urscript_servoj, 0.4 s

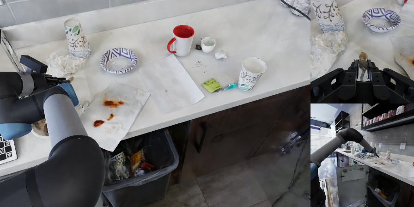R joints -169 -39 65 -145 -133 50, 850 129 70, 47 -60 -64, -78 -63 1, 16. Camera 151 8 759, 57 -19 -80, -31 -95 0
servoj([-2.9523, -0.6726, 1.1275, -2.5274, -2.3157, 0.8773])
rq_move(208)

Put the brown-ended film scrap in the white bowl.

servoj([-2.9367, -0.7662, 1.2577, -2.5940, -2.3000, 0.8468])
rq_move(255)
